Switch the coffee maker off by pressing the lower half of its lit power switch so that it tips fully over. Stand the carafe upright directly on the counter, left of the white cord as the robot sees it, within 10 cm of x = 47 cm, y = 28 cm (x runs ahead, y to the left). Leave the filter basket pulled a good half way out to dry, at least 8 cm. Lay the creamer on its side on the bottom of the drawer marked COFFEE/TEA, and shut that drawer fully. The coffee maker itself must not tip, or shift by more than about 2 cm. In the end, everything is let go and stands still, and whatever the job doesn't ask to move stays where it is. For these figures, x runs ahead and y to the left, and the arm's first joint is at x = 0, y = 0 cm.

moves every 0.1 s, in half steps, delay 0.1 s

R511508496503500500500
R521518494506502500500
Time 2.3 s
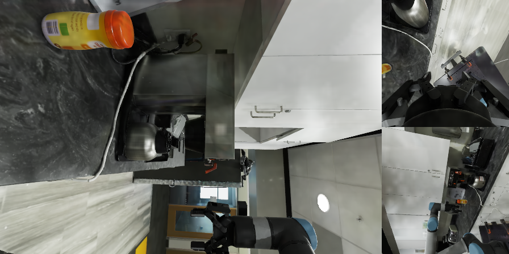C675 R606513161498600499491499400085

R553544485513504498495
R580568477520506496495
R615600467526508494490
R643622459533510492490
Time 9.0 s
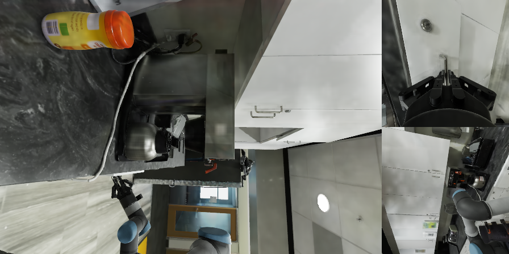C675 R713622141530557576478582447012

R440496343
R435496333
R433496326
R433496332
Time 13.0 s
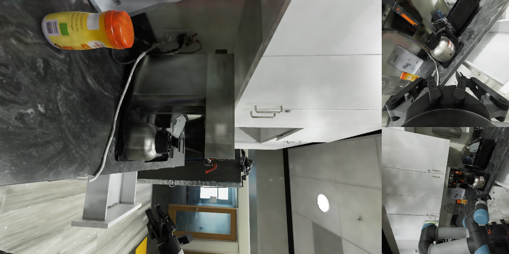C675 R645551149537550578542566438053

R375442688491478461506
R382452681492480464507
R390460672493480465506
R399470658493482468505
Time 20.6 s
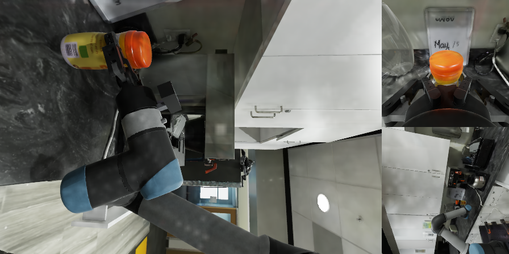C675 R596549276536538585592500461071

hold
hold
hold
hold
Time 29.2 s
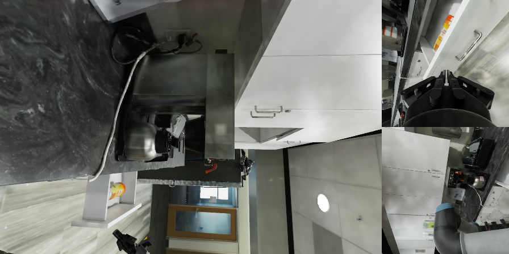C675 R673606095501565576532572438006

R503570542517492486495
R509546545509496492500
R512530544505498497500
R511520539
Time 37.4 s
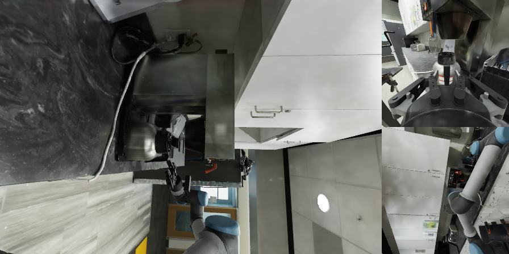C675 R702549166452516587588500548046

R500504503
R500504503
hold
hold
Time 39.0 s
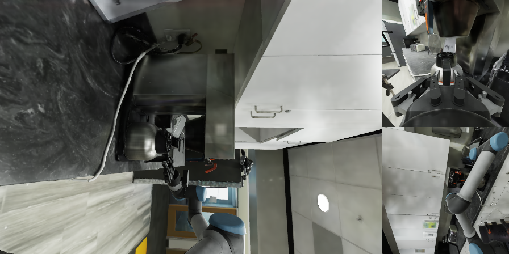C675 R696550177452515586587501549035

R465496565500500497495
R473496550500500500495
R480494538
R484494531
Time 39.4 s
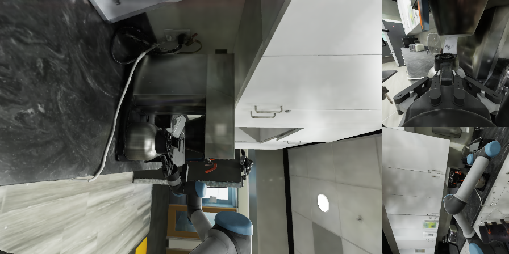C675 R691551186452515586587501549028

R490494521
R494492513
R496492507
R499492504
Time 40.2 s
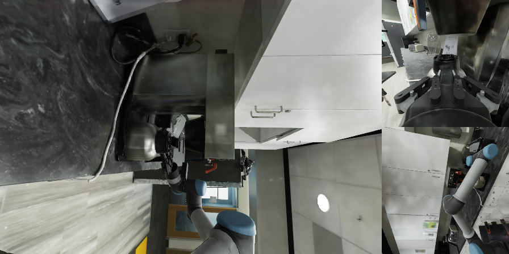C675 R690551189452515586587501549028

hold
hold
R500500500500500500473
R500500500500500500473
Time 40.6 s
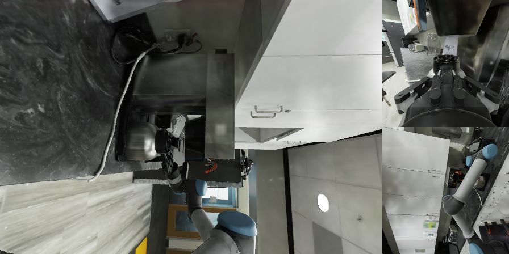C675 R690550189452515586587501549028

R500500500500500500473
hold
R500500500500500500481
R500500500500500500481
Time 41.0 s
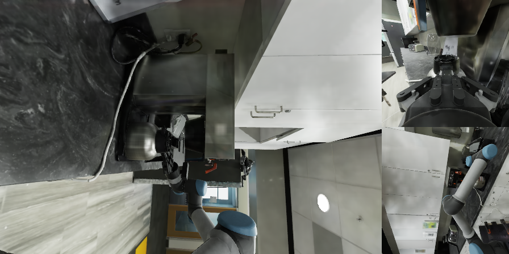C675 R690550189452515586587501549020

R500500500500500500481
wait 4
R500494500
R500490497
R497474492
R495458485
R489450467
R482448450
R482456447
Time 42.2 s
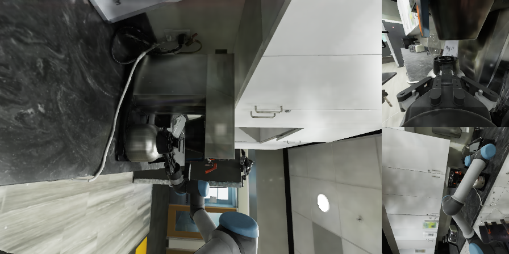C675 R689547188451515586587501549019

R483466449
R489478464
R492486475
R497490485
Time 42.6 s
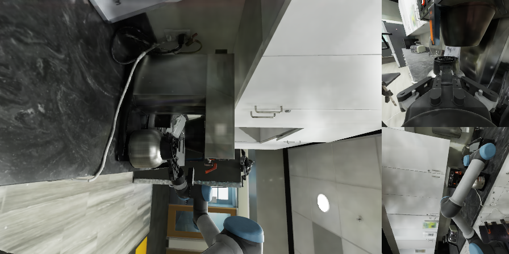C675 R687543182451515586587501549019

R499492489
R499494492
R501494493
R500494494
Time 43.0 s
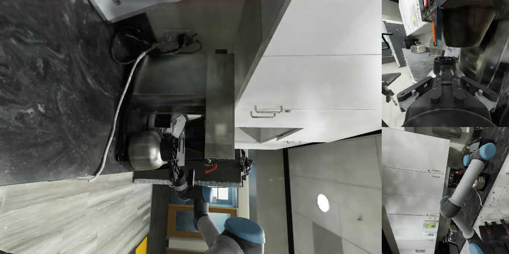C675 R686542181452515586587501549019

R501496496
hold
hold
hold
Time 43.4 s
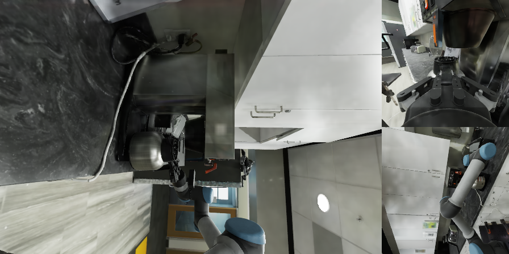C675 R686542181452515586587501549019

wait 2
R493500499
R487500497
R464500498
R444500497
R415500514500502500490
R392498528
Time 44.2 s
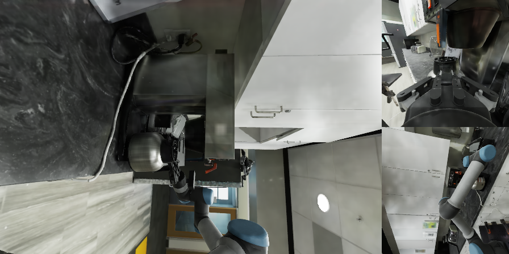C675 R683542180452515586587501549019

R362496550500504500490
R341496569
R319494585500504500490
R306494594500504500490
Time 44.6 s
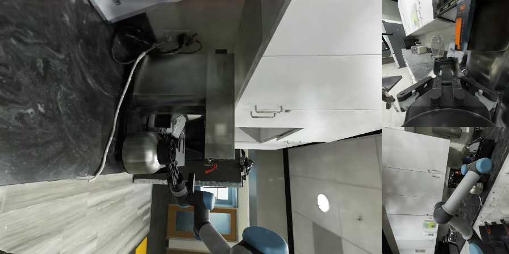C675 R668541185453515587588501548019

R296494602500506500490
R294494608
R295496616
R297496623500504500490
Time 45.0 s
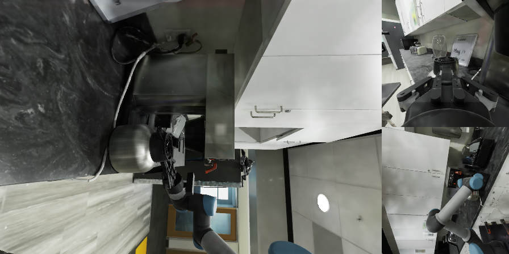C675 R645540197455515588589500546019

R304498630500504500490
R309498637
R324500634500504500490
R335500630
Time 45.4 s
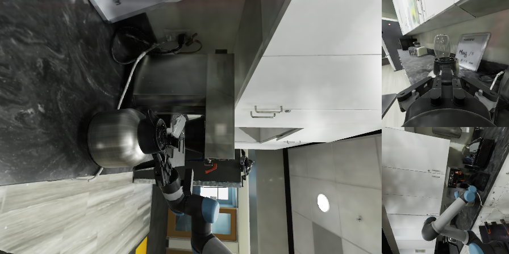C675 R621539212456516588590500544019

R357500617500504500490
R373498605
R399508584
R417518566503504500490
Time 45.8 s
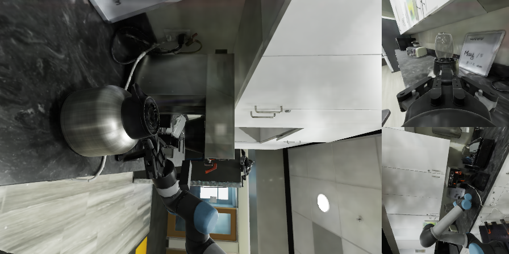C675 R604539227457517589590500543019

R445536540
R467550520
R486552501
R498550490
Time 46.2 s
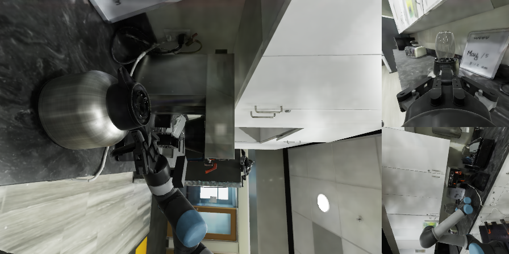C675 R596543232459516590591500542019

R504544483
R508538478
R510536477
R511534475
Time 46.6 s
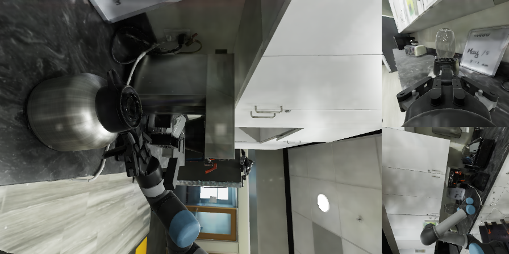C675 R596548231459516590591499542019

R511530478
R510528479
R507522485
R505516491
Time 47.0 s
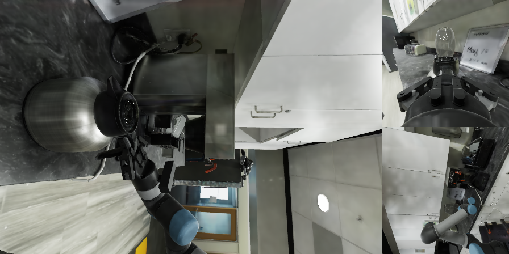C675 R598551228459515590591499542019

R502512494
R503510497
R501508498
R501508498
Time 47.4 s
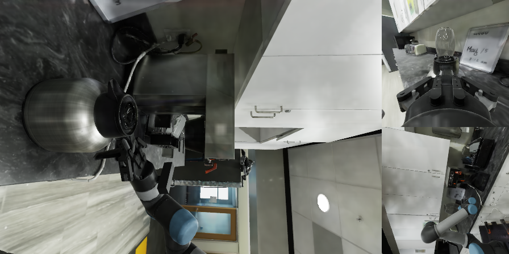C675 R598552227459515590591499542019

R500506500
R500504500
hold
hold
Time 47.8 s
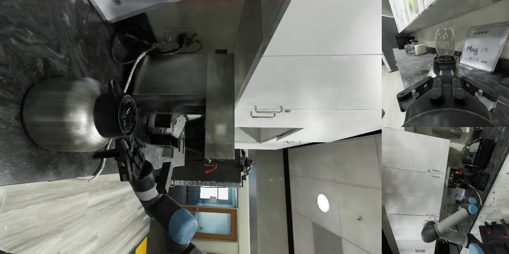C675 R598553227459515590591500542019

hold
R500500500500500500528
R501498498500500500528
R501498498500500500528
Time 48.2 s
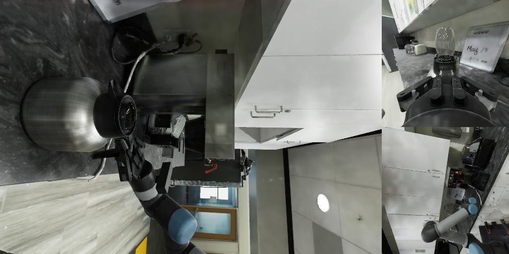C675 R598553227459515590591500542019

R501498496500500500528
R501498496500500500519
R500498497500500500505
hold
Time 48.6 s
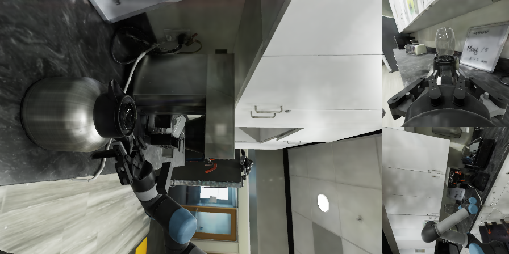C675 R598553227459515590591500542047

hold
hold
R504488493
R507478485
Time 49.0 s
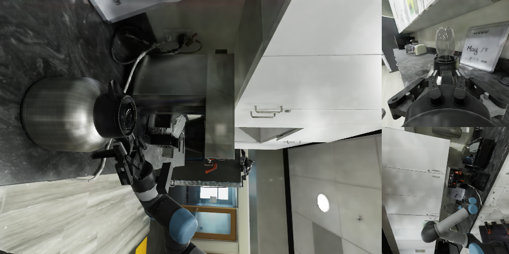C675 R598552226459515590591500542047

R517448465
R527420447
R554394422497510500494
R578374400493522499494
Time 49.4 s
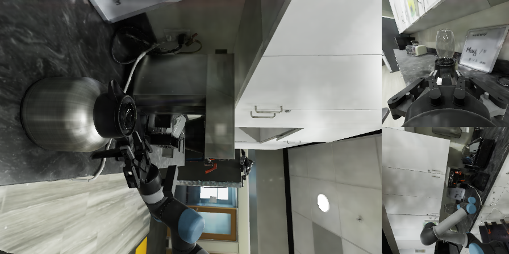C675 R600547223459515590591500542047

R605368387490536499486
R624368377487548500486
R636370372487556500484
R642372369484560500485
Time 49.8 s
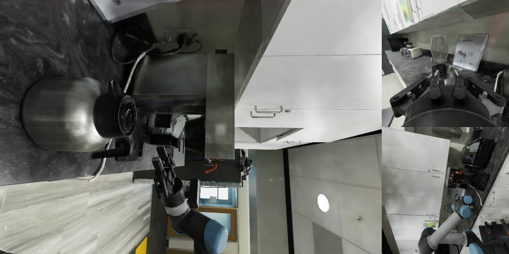C675 R612532210471519594596501530037

R649376370484562500484
R653376371484562500485
R660386381484562500484
R665394394486562498485
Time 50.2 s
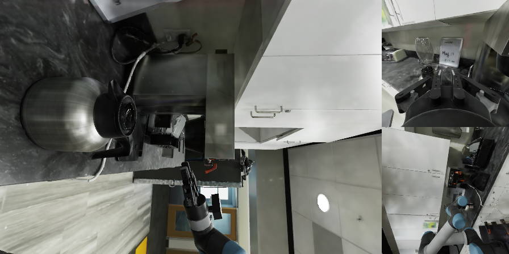C675 R630517195495525597600502505021

R662410412487558500487
R658422427489552498487
R639438445491544498491
R625452459493538499491
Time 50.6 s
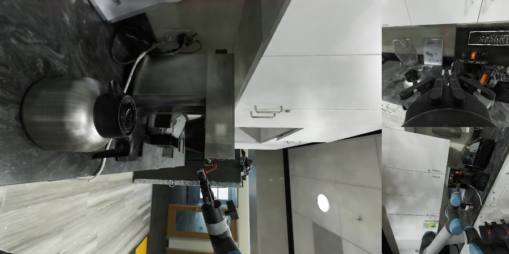C675 R649506183518531593598501481007

R597468473494530500500
R574480482497522500500
R548488491497514500500
R528494495500508500500
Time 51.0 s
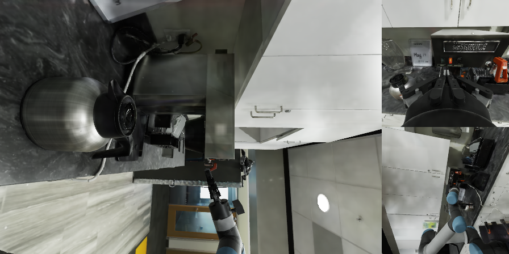C675 R662501179531534589595500467001

R514498499
R507502501
R503504503
R503504503
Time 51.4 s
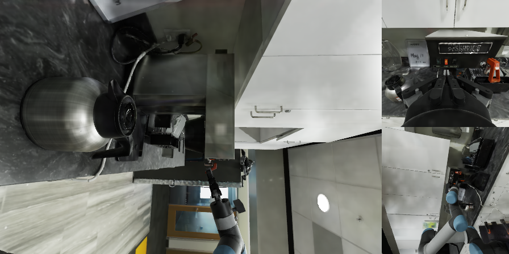C675 R664500178533534588594499465001

R500504503
R500504503
hold
hold
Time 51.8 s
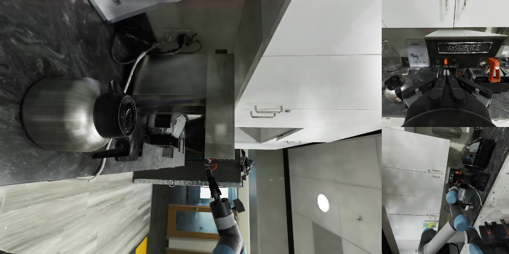C675 R665501179533534588594500465001

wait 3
R502498510
R506498518
R509496529
R513496537
R513496535
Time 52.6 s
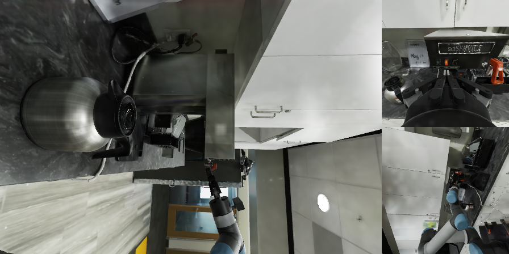C675 R665501181533534588594500465001

R512496529
R508496518
R507496511
R505496504
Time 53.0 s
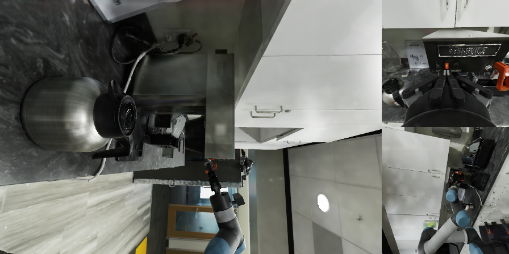C675 R666501184533534588594500465001

R504498501
R503498500
R503498500
hold
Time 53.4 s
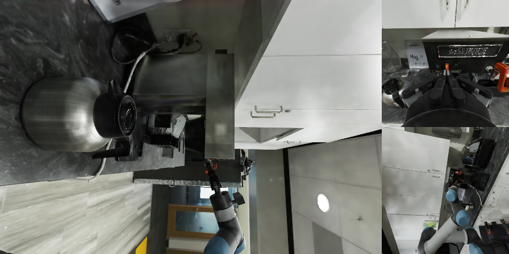C675 R666500185533534588594500465001

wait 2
R502500501
hold
R502500501
R500500503
R500500500
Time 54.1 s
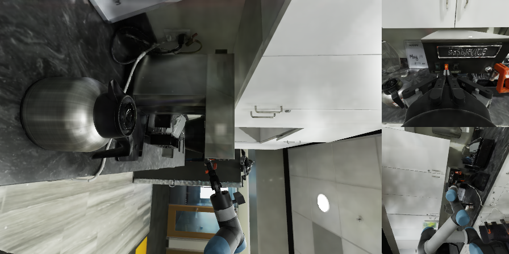C675 R667500185533534588594500465001

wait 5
R502500501
hold
hold
R502500504
R502500504
R502500504
R502500504
R500500500
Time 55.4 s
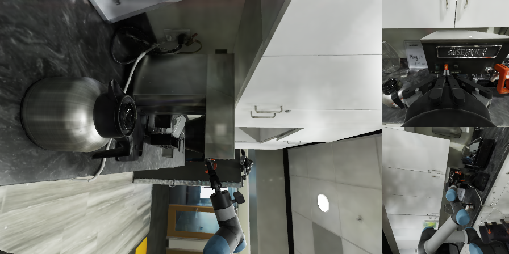C675 R667500185533534588594500465001

hold
R498500499
hold
R493502486
R488502474
R488514450500500500514
R486526430500500500507
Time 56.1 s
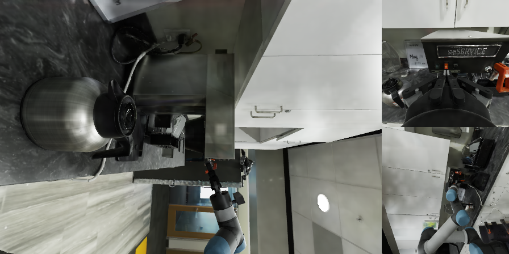C675 R666501184533534588594500465001

R509552431500500500527
R532576438500500500526
R552592455500500500532
R567600471500500500537
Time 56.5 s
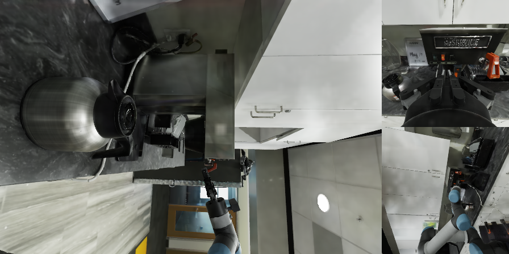C675 R667506177533534588594500465016

R567586499500502500523
R563568525500502500518
R552544547
R543528563
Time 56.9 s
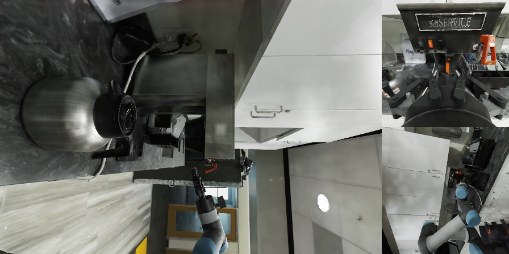C675 R675516176533534588594500465046

R531514559
R524508549
R514504533
R509502521
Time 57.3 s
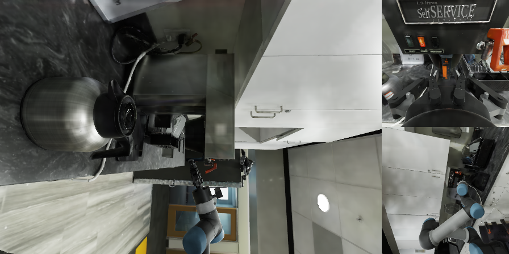C675 R680518183533534588594500465046

R504502511
R502502504
hold
hold
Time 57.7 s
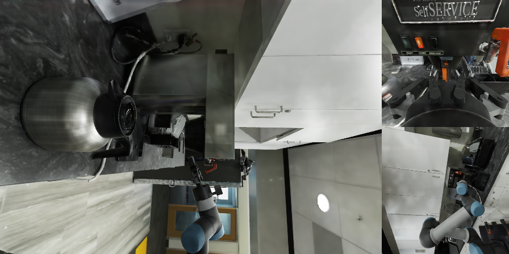C675 R680518184533534588594500465046

hold
R500502500499500502460
R500500500500500500460
R500500500500500500460
